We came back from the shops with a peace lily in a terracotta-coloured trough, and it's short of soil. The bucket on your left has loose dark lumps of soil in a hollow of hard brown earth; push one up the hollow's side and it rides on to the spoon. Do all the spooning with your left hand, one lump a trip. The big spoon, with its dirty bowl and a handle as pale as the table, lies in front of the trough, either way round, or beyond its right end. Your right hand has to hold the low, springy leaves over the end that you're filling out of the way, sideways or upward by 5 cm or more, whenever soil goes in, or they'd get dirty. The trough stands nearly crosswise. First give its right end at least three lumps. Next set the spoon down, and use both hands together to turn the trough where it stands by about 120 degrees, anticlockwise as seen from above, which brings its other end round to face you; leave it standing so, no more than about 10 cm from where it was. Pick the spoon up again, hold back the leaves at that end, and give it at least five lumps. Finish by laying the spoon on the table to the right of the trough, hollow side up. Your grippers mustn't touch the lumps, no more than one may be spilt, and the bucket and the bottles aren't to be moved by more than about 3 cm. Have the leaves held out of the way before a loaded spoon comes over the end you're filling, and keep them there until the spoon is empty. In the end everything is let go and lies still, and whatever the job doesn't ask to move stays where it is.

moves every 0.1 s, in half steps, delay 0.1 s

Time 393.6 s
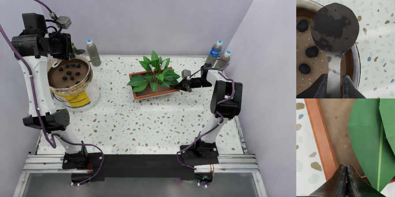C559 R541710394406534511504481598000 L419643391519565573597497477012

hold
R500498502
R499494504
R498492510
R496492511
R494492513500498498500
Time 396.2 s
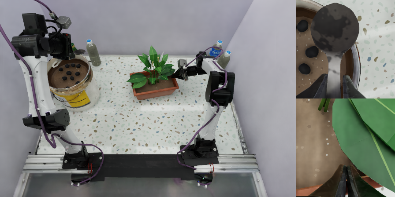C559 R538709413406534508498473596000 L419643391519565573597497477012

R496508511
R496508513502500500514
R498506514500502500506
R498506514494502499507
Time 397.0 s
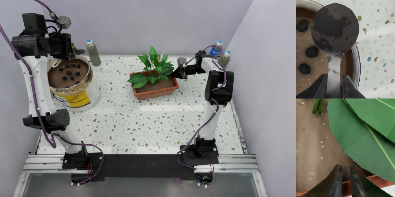C559 R537709415406533508499476597009 L419643391519565573597497477012

R502506511480504499509
R501506508484504497507
R502508500488502498500
R502508500494502497500
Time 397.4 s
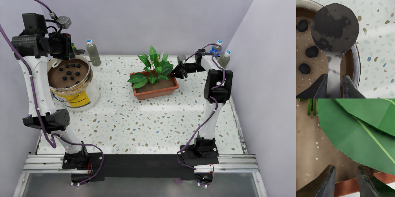C559 R537709417406533507501483599020 L419643391519565573597497477012

R502508500
R500506500
R502506500
R502506500
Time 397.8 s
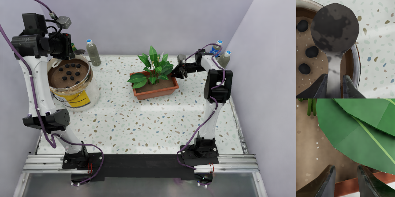C559 R537709417406533507502484599020 L419643391519565573597497477012

R502506500
R502506500
R502506500
R500506498
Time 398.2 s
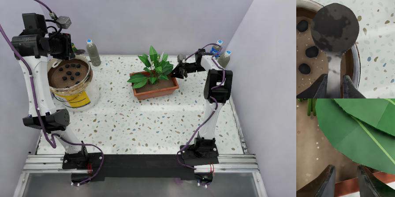C559 R537709417406533507502485599020 L419643391519565573597497477012

R500504498
R500504500 L490512498497488495490
R500504498 L481524495495478491490
R500504498 L471534493492468488490
R500504500 L463528492496460487490
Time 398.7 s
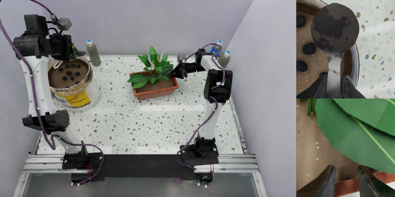C559 R537709417406533507502485599020 L419647390518568571598494481012

L456514497500456488490
R500504498 L456516499502454488490
R500504498 L456518499500454488490
R500504500 L455522500500454488490
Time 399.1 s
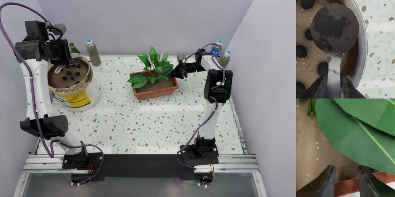C559 R537709417406533507502485599020 L414653388509571570599488499012

R500504498 L455524500498454486490
L455524500498454486490
R500504498 L455524500498454486490
R500504500 L456524499498454487490
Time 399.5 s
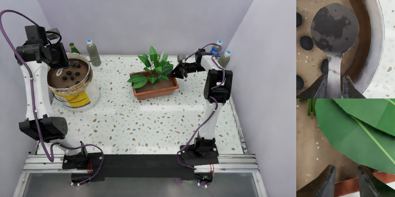C559 R537709417406533507502485599020 L410658388501574568596481519012

L456524499498454487490
L454524496498454487490
R500504500 L464514498499464492490
R500504498 L466512498501468494490
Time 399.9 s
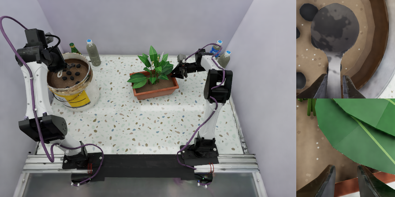C559 R537709417406533507502485599020 L405664387494577564590476538012

R500504500 L468510499501470494490
R500504498 L468516497499470494490
R500504498 L470512495499476496490
L474510498499478496490
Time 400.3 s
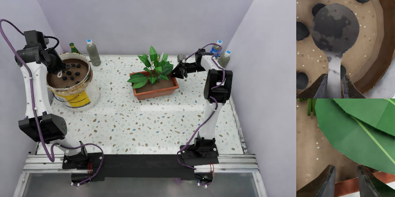C559 R537709417406533507502485599020 L402666387489578562584473548012

L476510498498480498490
R500504500 L474514498499478496490
L472520497497478495490
R500504498 L472522497497478495490
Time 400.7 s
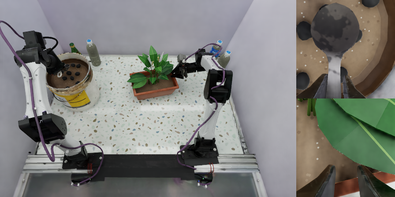C559 R537709417406533507502485599020 L400666387487578561579472554012

R500504500 L476516500496484499490
R500504498 L480510501498488500490
R500504498 L484508501498492502490
R500504498 L484508501498492502490
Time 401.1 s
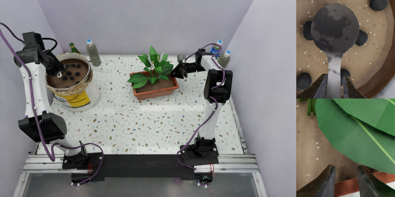C559 R537709417406533507502485599020 L399668386485579559576471558012

R500504498 L486508502498492502490
L486508502498492502490
R500504498 L486508502498494502490
R500504498 L489508502
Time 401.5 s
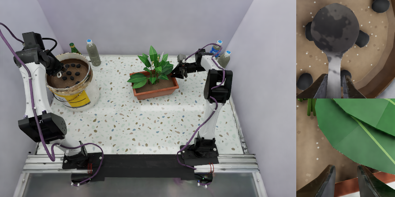C559 R537709417406533507502485599020 L398668386483579559575471560012

R500504500 L493508503
R500504498 L497506504
R500504500
R500504498
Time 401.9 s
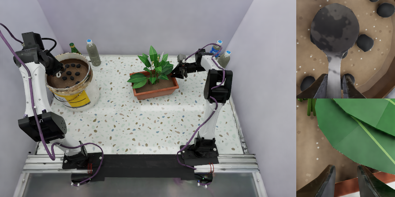C559 R537709417406533507502485599020 L397668387482579558574472561012

R500504498
R500504498
R500504500 L497510504
R500504498 L494516509496500497490
R500504498 L494516509
R500504500 L494514511496500497490
R500504500 L496510510496500499490
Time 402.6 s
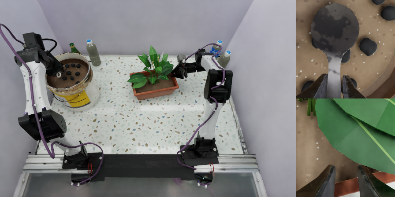C559 R537709417406533507502485599020 L396671388482581556573473562012

R500504498 L496504510
L496504510
R500504500 L494502509500500500490
R500504500 L494498509
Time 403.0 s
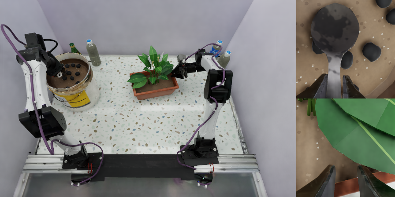C559 R537709417406533507502485599020 L395674389483582554573474563012

L495498507
R500504500 L497498506
R500504498
hold
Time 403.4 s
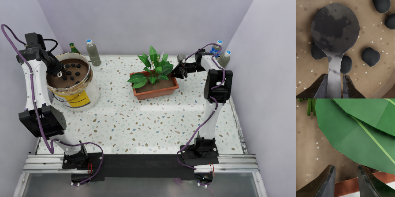C559 R537709417406533507502485599020 L395674390483582555573473563012

R500504498
R500504498
hold
R500504500
R500504498
L500496498
R500504498 L501496496
R500504498 L501496494
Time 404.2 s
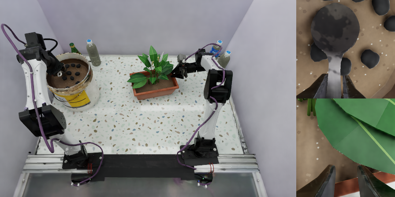C559 R537709417406533507502485599020 L394674391483582555573473563012

R500504500 L501498494
L501498494
L501498496
L501498496
R500504498 L503498496
R500504498 L503498496
L503498496
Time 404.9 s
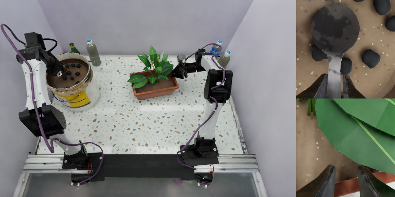C559 R537709417406533507502485599020 L394674390482582554573474563012

L503498496
R500504498 L502498498
R500504500
L502498498
R500504500 L502498498
R500504498
hold
L496496501498500500490
R500504498 L489496506500498500490
R500504500 L484496513
R500504500 L476504522502496500490
L473510528
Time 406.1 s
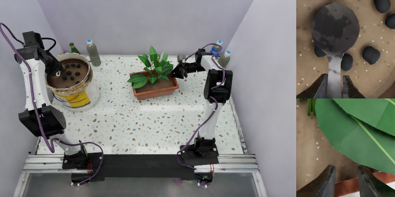C559 R537709417406533507502485599020 L394672389482582554572474564012

R500504498 L475512530500496500490
L479510527
R500504498 L481506525
R500504498 L484504522
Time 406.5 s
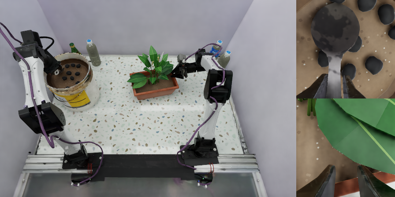C559 R537709417406533507502485599020 L391673391481583553571474566012

R500504500 L482502523504498501490
L482502523
R500504498 L482504523504498501490
R500504498 L481502525506498503490
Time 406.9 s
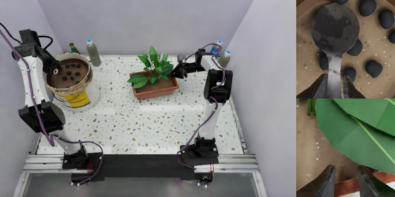C559 R537709417406533507502485599020 L390672392481582553570474566012

R500504498 L484504524
R500504498 L486504524
L488504524
R500504498 L488504524
R500504498 L488504524
L488504524
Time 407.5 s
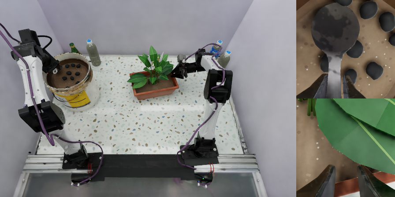C559 R537709417406533507502485599020 L389672392480582553570474566012

R500504500 L488504522
L491500519
L494494513
L497494508
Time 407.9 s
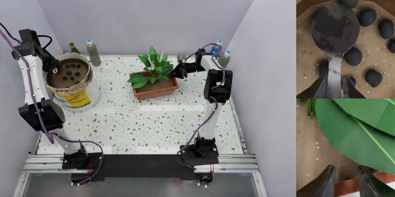C559 R537709417406533507502485599020 L388673394480582554570473566012

L497498504
R500504498
R500504498
R500504498
hold
R500504498
R500504498 L500494500
L500490500
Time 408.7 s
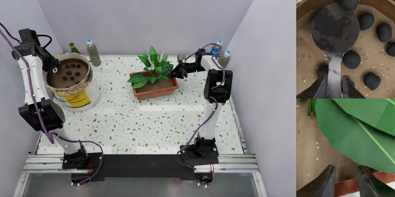C559 R537709417406533507502485599020 L387673395480581555570473566012

R500504498 L498488500502500500490
R500504498 L501490496502500500490
R500504500 L499492492502500500490
R500504498 L499486492
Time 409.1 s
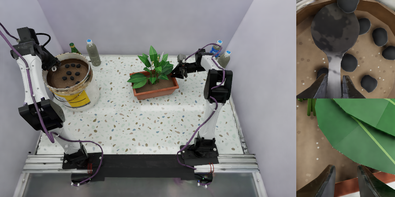C559 R537709417406533507502485599020 L387671396479580557570472566012

R500504498 L499480494504500503490
R500504498 L499474494506498503490
R500504498 L503480492507500507490
R500504498 L508486489506500513490
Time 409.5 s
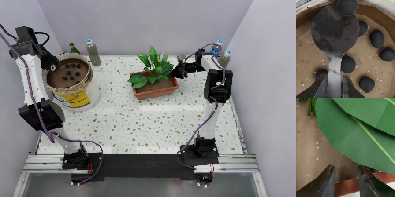C559 R537709417406533507502485599020 L386669397478578558570471565012

L510486488508502522490
R500504498 L513484486511502530490
R500504498 L511486484516502539490
R500504498 L511486484517502543490
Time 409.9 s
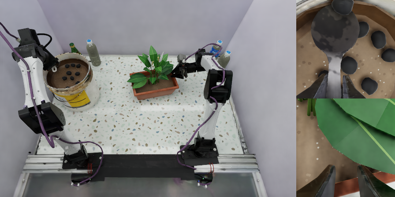C559 R537709417406533507502485599020 L387669396473575561573474564012

R500504498 L509496485519502546490
R500504500 L504498490520502548490
R500504498 L497496495516500537490
L492496497514498535490
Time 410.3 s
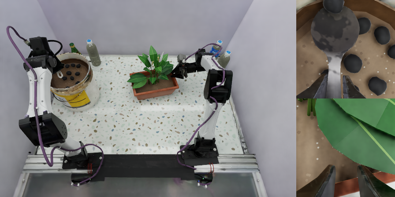C559 R537709417406533507502485599020 L390672394463565566579484559012

R500504498 L492494499515498533490
R500504498 L495504493515498533490
R500504498 L496500487510498526490
R500504498 L499494492514500525490
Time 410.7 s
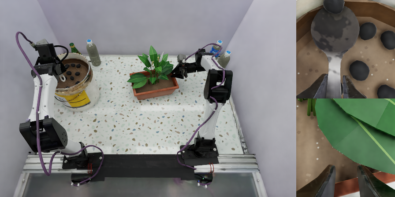C559 R537709417406533507502485599020 L390674394456557569581492558012

R500504498 L497492493514498527490
R500504498 L500502490513498529490
R500504498 L502498490508498522490
R500504500 L499492492508498515490
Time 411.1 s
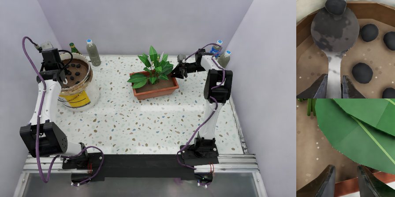C559 R537709417406533507502485599020 L390675394452550573583498556012

L495486493507496509490
R500504498 L498490489505496507490
L500496488503496507490
R500504498 L500498486503498507490
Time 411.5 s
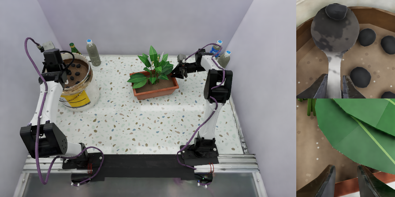C559 R537709417406533507502485599020 L390674395451546574583499556012

L500498486
R500504498 L500498490
hold
R500504498
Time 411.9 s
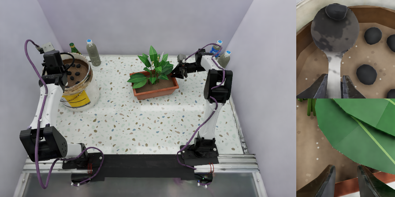C559 R537709417406533507502485599020 L390673393449543574582500557012

R500504498 L502508502
R500504498 L502508500
R500504500 L502506502
R500504498 L502504502
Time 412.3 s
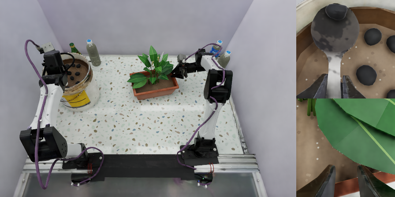C559 R537709417406533507502485599020 L390673393448543574582501557012

R500504498 L500504502
R500504498 L502504502
R500504500 L500504502
R500504498
L500504502
hold
R500504498
R500504500
hold
R500504498
R500504498
hold
R500504498
